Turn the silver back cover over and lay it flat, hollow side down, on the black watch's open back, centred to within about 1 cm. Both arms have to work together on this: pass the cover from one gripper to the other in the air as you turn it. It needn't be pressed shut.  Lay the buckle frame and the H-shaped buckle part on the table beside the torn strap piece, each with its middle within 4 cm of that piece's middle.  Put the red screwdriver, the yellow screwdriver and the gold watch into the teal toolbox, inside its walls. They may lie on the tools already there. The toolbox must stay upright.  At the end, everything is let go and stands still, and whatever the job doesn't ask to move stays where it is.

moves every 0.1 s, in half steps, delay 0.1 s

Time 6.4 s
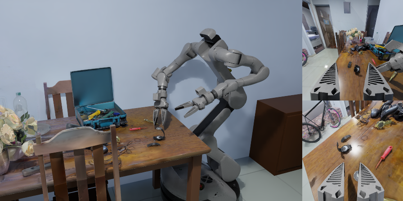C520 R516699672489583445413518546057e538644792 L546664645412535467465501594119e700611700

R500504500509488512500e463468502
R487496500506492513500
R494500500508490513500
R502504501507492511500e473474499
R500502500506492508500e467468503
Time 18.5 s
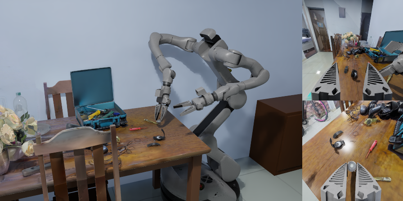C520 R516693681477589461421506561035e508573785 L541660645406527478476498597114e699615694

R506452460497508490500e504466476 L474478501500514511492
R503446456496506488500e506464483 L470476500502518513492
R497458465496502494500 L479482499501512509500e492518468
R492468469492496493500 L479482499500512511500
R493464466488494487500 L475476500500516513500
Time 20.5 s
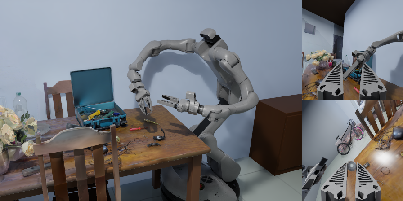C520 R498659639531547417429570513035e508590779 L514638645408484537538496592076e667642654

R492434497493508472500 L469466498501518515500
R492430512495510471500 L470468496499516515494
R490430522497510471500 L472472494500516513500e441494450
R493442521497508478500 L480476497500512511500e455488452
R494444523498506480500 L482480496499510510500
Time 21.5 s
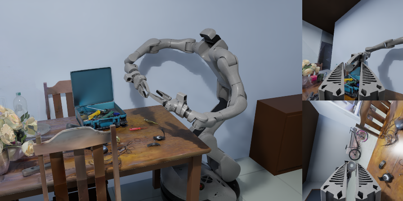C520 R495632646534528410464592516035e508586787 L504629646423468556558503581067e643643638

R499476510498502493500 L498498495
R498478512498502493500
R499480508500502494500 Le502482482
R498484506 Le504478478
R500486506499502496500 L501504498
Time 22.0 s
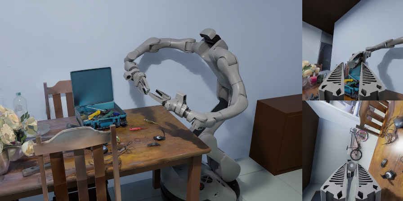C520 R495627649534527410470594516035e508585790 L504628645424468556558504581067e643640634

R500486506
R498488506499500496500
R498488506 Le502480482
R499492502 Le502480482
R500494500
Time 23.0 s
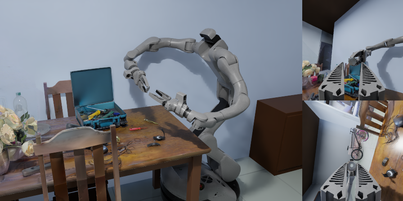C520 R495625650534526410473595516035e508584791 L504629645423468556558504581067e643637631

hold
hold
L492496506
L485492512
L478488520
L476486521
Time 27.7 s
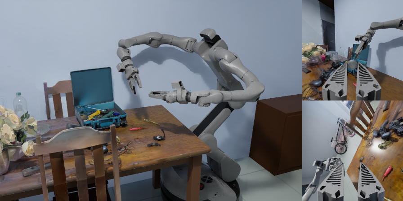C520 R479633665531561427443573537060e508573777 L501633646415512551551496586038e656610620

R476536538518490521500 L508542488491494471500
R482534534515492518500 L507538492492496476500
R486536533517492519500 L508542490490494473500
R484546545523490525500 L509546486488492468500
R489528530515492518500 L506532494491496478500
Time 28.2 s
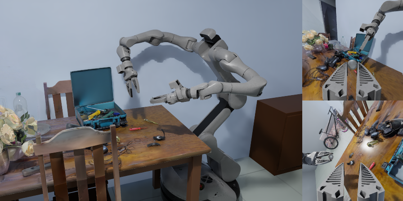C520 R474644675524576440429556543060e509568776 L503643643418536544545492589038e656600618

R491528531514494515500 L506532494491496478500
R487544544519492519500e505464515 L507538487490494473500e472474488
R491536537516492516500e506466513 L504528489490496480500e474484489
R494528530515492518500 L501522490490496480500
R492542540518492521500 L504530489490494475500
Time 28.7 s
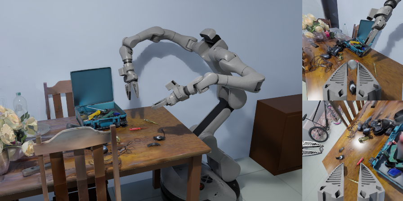C520 R471654685514587453419537545060e510561779 L505652641426556538539490591038e651593615

R494536536515492518500 L503528486489496477500e460468488
R494536536515492518500 L502528484489494477500e453462490
R488546545520492522500 L495518479487492476500
R492538540517492517500 L495512477488494481500
R493538538516492516500 L489504471484494484500
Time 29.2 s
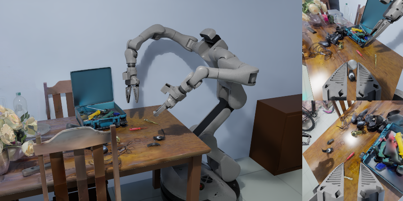C520 R469665695501595468411516543060e511557782 L509664640441575531533488594038e638583612

R488546545520490522500 L484504479486494480500e430548477
R493540538517492517500 L479492488487496483500e427556478
R498516516508496507500 L473498497485498478500e397536480
R501504504 L472506494483496475500
L473508493482494472500
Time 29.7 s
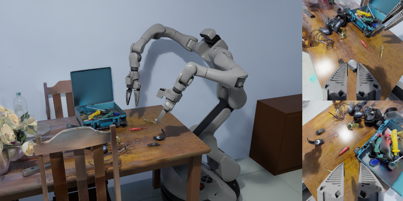C520 R467673703491597479408500540060e511556782 L512675637459589520527490596038e622586609

L470508483481492470500e364410507
L469508480479492469500e357406521
L469504479478492471500e361414533
L466498477478492477500e378426539
L459480483486496493500e428448530
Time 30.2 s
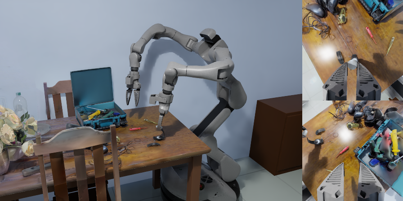C520 R467673703491597479408500539060e511556782 L514686637485598509520494598038e595575611

L465484496492498497500
L486504504496498492500
L494512504495498490500
L497512503497498490500e458474530
L495508502496498492500e460468530
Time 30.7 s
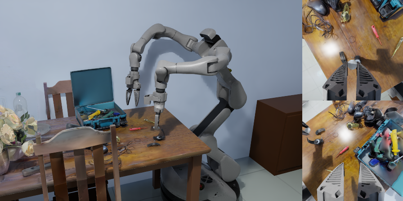C520 R467673703491597479408500539060e511556782 L511687636493600502518499598038e582569617

L478494501497498497500
L483500507498498495500
L496508505498498493500
L498504506e481484519
Le492484512
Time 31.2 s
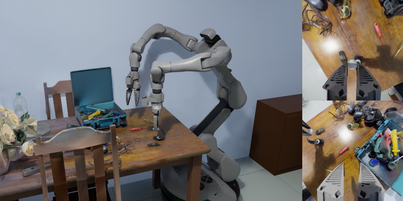C520 R467673703491597479408500539060e511556782 L510689636499600500516501599038e574565623

L486492504
L492496506
L494498504
hold
hold
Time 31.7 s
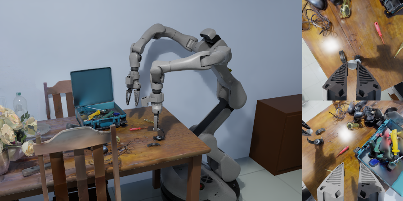C520 R467673703491597479408500539060e511556782 L509688636499600500516501599038e573563624

hold
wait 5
L503510510
L508520520500502500500
L515536529
L520544533500504500500e494498506
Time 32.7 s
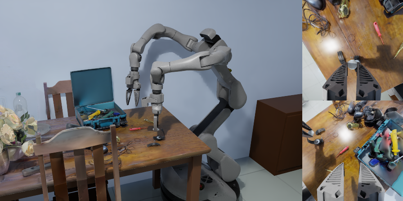C520 R467673703491597479408500539060e511556782 L510690639498600499517501599038e573564624

L518536526e493492508
L501518522
L502520511
L511526504
L513524500
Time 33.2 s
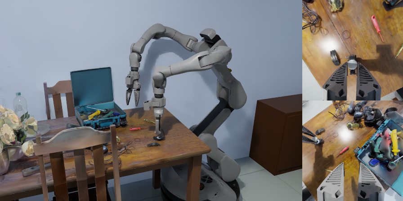C520 R467673703491597479408500539060e511556782 L513698644498600500518500598038e572564625

L509518499e494494506
L505516498e492490510
L493504502
L495506502
L502512501
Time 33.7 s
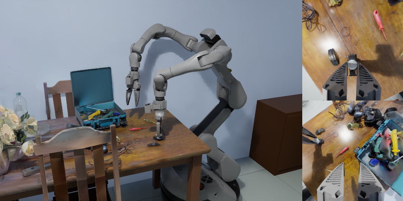C520 R467673703491597479408500539060e511556782 L514702643499600500517501598038e571564625

L502514501
L504514501
L504510501
L503506499e494494506
L501504498e495492507
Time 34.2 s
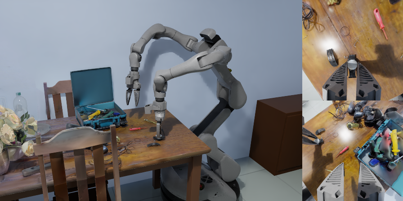C520 R467673703491597479408500539060e511556782 L515705644499600500518500598038e571565626

L493496502
L495496502
hold
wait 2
L500502500
L500504500
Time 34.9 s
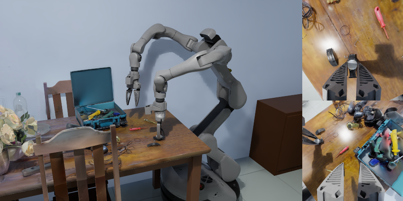C520 R467673703491597479408500539060e511556782 L515705643499600499518501598038e570565626

L500504500500502500515
L500502500500500500515
L502502501500500500511
hold
hold
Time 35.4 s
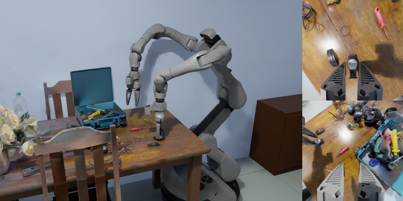C520 R467673703491597479408500539060e511556782 L514705643498600499519501598052e570564626

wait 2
L496478501
L491456501
L471432503
L456422504
L468448501
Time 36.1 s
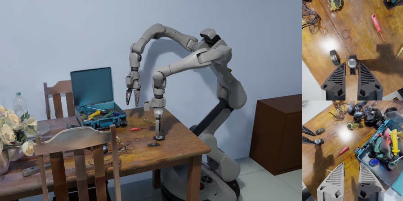C520 R467673703491597479408500539060e511556782 L511697644499600499518501598052e570561628

L489480502e493482514
L501496503e495490509
L497496501
L499496504
hold
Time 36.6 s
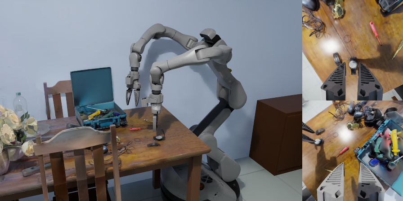C520 R467673703491597479408500539060e511556782 L509692644498600499519501598052e568557630

hold
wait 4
L497502501500508500500
L497502501500516500500
L495504502500528500500
L498506506501538498500e490492516
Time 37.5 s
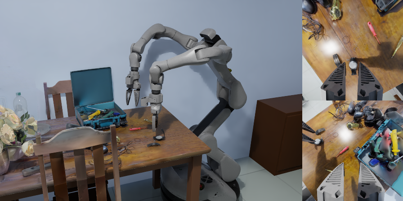C520 R467673703491597479408500539060e511556782 L508692644498600499526501596052e568557631

L499508508501540498500e489486519
L488502509499540502500
L486500510499540502500
L491504507500540500500
L491504507500542500500
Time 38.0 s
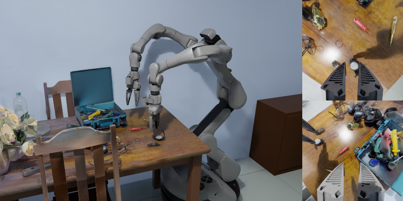C520 R467673703491597479408500539060e511556782 L507694645499600500558500582052e566555634

L491502507502542501500
L488500509501540503500
L488500509499540502500
L488502509499542502500
L489502507502542501500
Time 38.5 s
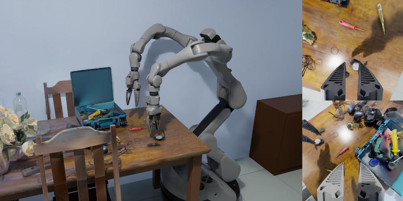C520 R467673703491597479408500539060e511556782 L505695646499600501583500556052e565552636

L491502507502542501496
L489502507499540502500
L489502507499540502500
L491504507502542501500e499508496
L492504506502542501500e501510492
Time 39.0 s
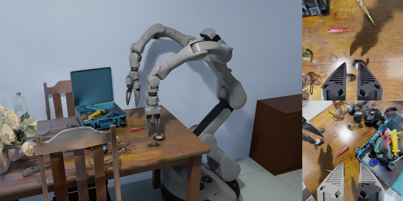C520 R467673703491597479408500539060e511556782 L504696647499600501597500523048e564552638

L494506506502540501500
L494506506500540500500
L495506502500540500500
L494506504500540500500
L495508502500540500500
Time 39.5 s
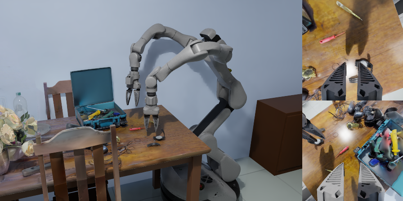C520 R467673703491597479408500539060e511556782 L502696648500600502599501487048e564553637

L495508502500540500500
L497508503500540500500e498518495
L497508503500542500500e496520494
L496508505503540499500
L496506505503540499495
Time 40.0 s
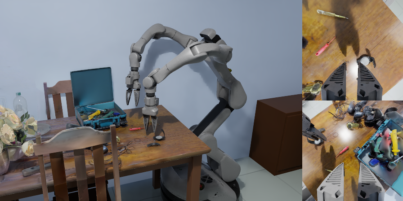C520 R467673703491597479408500539060e511556782 L500698648500600502588501453048e563556638

L494506506500540500495
L488514511500526500500
L482518515502512501500
L483520513501508503500
L485516512499506502500
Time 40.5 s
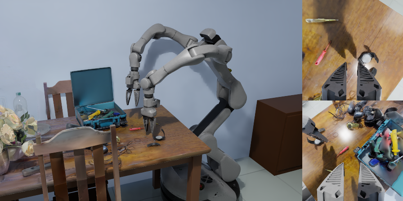C520 R467673703491597479408500539060e511556782 L498700649502600502576500435043e559559640

L488512511
L488512509502504501500
L489512507
L489510507
L488510509500504500500
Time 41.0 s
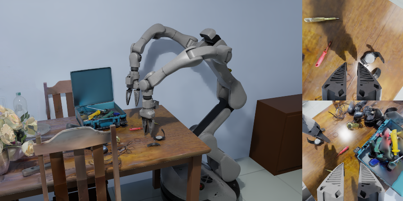C520 R467673703491597479408500539060e511556782 L496703651502600503574500433043e557562642

L491508507
L496506505
hold
hold
hold
hold
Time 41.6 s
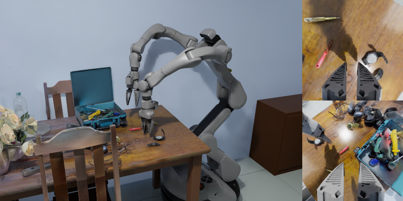C520 R467673703491597479408500539060e511556782 L495704652502600503574500432043e556564643

hold
hold
L497502501499504502500
L496506501
L497510503502504501500
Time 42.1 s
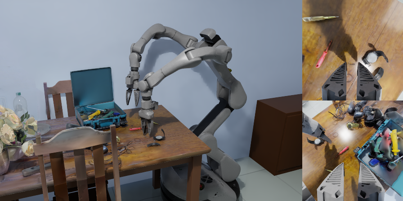C520 R467673703491597479408500539060e511556782 L495705651501600502573501431043e556564644

L497514501
L497514501
L499508502
L497508501
L497510501
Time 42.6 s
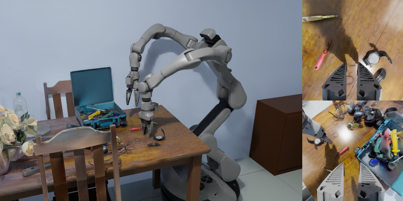C520 R467673703491597479408500539060e511556782 L494707652501600503572501430043e555566644

L498512499
L500508500
L500506500
L498504499
L498504499
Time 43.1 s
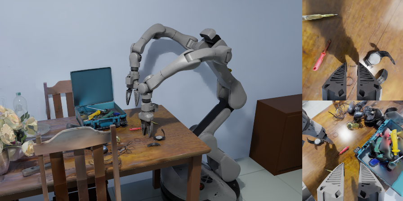C520 R467673703491597479408500539060e511556782 L494709652501600503572501430043e555568644

L498504499
hold
L500504500
L498504499
L498504499
L500500500
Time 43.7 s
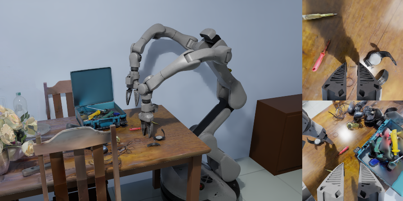C520 R467673703491597479408500539060e511556782 L494710652501600503571501430043e555568645

hold
L500498500
L501496498
L501496498
L499496497
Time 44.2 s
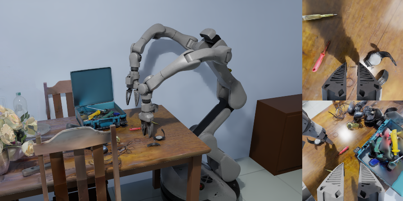C520 R467673703491597479408500539060e511556782 L495709652501600503571501430043e555568645

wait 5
L499502497
L499504497
L499504497
hold
hold
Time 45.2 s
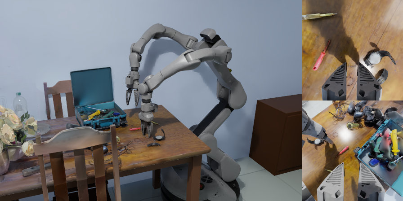C520 R467673703491597479408500539060e511556782 L494709652501600503572501430043e555568644

hold
L502504501499502497478
L502506501499502497478
L504504501500502500491
L504502501500500500495
L503502503500500500495
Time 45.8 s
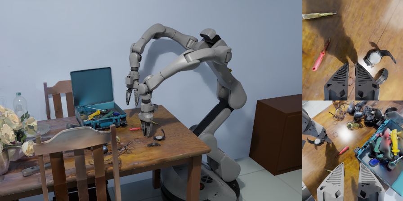C520 R467673703491597479408500539060e511556782 L494709651501600502571501429026e555568645

L503502503501500498495
L503502503501500498505
hold
L504502501
L504502501
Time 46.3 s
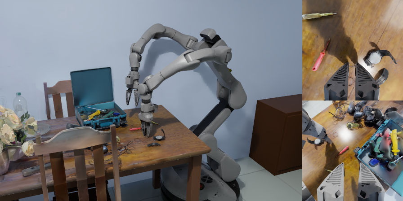C520 R467673703491597479408500539060e511556782 L494709651501600503571501429026e555568645

L504490499
L505476498
L508472490500482500500
L510472482500466500500
L514478471498460499500
L516480467498460499500
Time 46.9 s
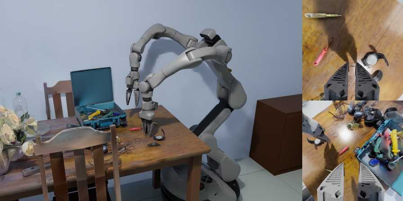C520 R467673703491597479408500539060e511556782 L496705650501600503580501440026e558564641

L518484466498460499500
L518486466500458500500e530488464
L520490469500458500500e529492466
L518494474500458500500
L518494474500460500500
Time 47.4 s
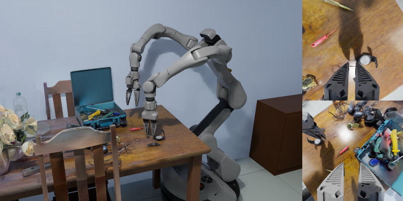C520 R467673703491597479408500539060e511556782 L501703642500600503596500472026e564561634

L516494472500460500500
L514498471500460500500
L516500472500460500500
L516504474500472500500
L512506477499486502500
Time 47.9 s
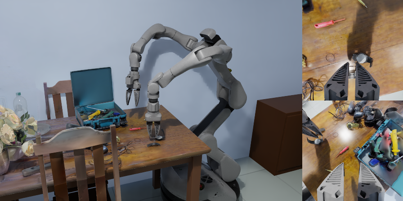C520 R467673703491597479408500539060e511556782 L505703636500600503600500505026e568560630

L510506482500494500500e515508482
L512506485500494500500e514510484
L513506488
L510506489500496500500
L506504489
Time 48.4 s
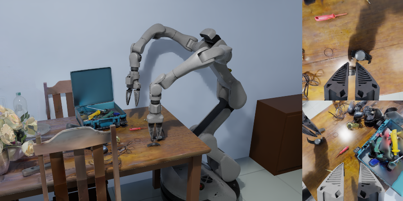C520 R467673703491597479408500539060e511556782 L507704632499600503599501511026e571561627

L507504487500496500500
L508506488
L507506492
L504504495
L503502499
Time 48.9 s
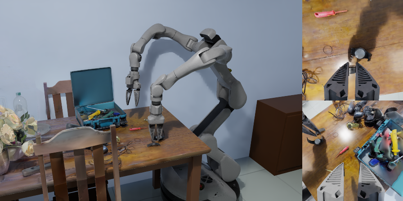C520 R467673703491597479408500539060e511556782 L508705630498600503599501513026e572561626

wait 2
L501506498
L501510498
L499516496
L499522497
L499518496
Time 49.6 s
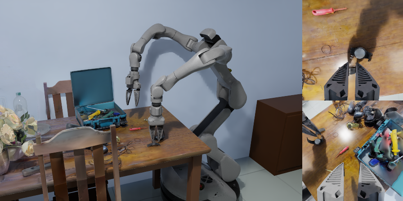C520 R467673703491597479408500539060e511556782 L509707630499600503599501514026e572562626

L498512493
L498504493500500500514
L499502497500500500509
L498500499500500500505
hold
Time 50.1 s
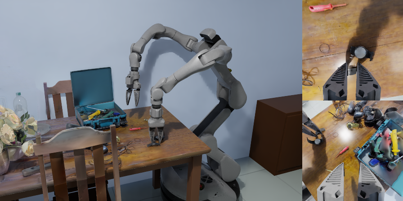C520 R467673703491597479408500539060e511556782 L509709629499600503599501514035e571563626

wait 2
L498454506
L499410510
L494428504
L496470499
L504496499
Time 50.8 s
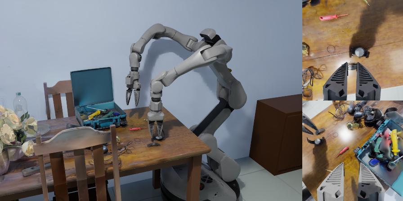C520 R467673703491597479408500539060e511556782 L508698629498600502599502513035e574557625

L506498502
L504498501
L504498501
hold
hold
